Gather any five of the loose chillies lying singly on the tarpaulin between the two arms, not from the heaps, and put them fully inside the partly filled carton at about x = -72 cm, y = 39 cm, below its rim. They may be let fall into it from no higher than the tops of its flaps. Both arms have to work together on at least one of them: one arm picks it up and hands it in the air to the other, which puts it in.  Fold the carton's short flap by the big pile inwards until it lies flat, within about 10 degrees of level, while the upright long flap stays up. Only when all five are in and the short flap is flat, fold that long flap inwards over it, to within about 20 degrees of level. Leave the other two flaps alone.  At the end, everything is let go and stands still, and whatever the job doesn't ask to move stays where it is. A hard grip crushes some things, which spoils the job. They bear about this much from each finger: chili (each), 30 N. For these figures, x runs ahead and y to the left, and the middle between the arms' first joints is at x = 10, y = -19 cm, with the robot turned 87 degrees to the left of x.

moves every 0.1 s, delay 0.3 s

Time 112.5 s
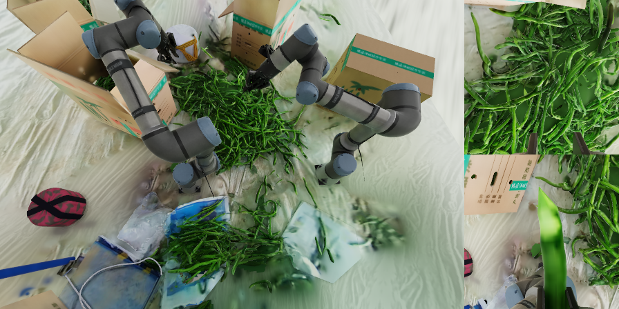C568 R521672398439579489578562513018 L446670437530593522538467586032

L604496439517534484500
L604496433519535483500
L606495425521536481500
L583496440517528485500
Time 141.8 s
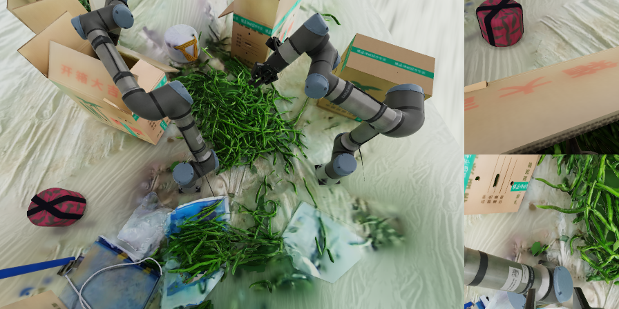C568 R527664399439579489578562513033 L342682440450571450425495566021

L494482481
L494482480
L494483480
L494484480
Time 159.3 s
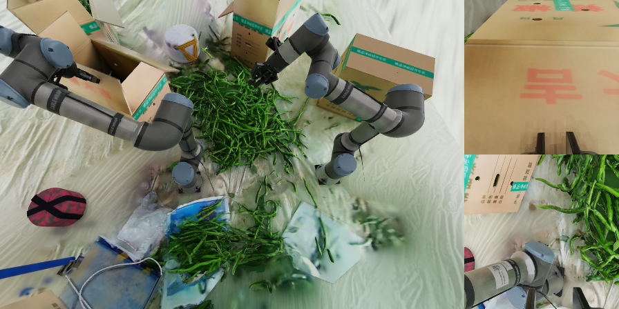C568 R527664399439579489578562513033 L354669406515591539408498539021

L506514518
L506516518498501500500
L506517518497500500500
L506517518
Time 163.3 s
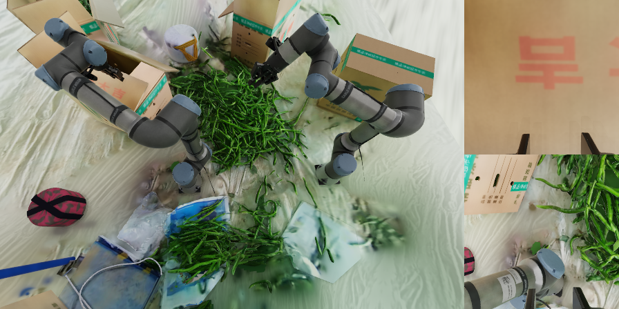C568 R527664399439579489578562513033 L361689429510597524408500539060

L499492501500500500522
L499496501500500500509
hold
hold
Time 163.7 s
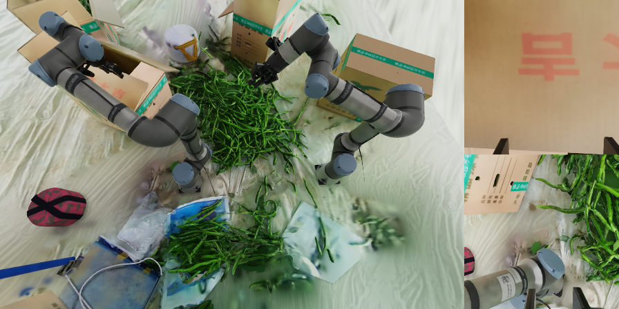C568 R527664399439579489578562513033 L361685429510597524408500539087

hold
hold
hold
hold
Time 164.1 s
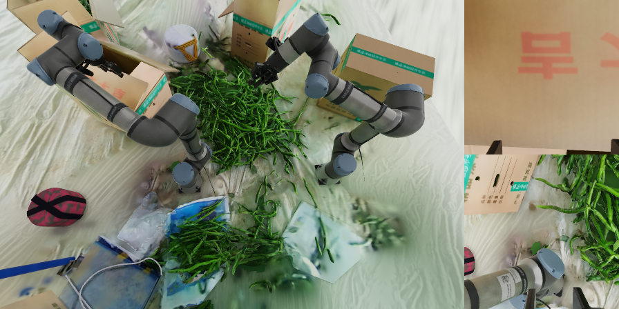C568 R527664399439579489578562513033 L361684429510597524408500539088

hold
hold
hold
hold
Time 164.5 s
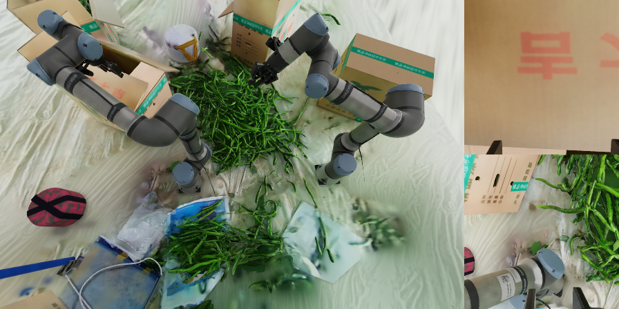C568 R527664399439579489578562513033 L361684429510597524408500539088

hold
hold
hold
hold
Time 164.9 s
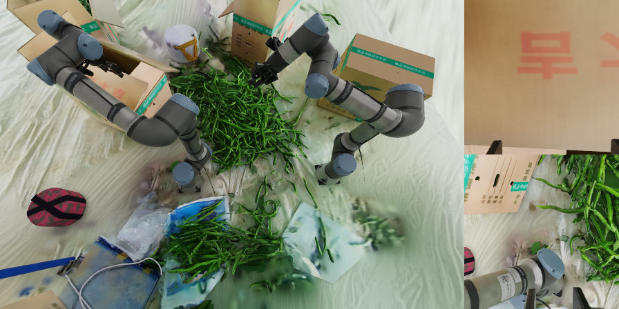C568 R527664399439579489578562513033 L361684430510597524408500539088

done
